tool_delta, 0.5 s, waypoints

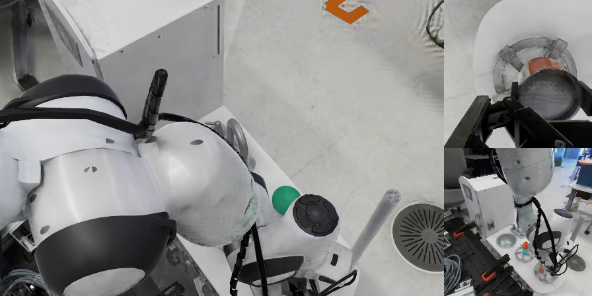R 131 1048 311, -2 100 1, -39 -2 92, 66. Camera 1124, 0 86 51, 100 0 0

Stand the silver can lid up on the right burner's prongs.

R488494511502498500460
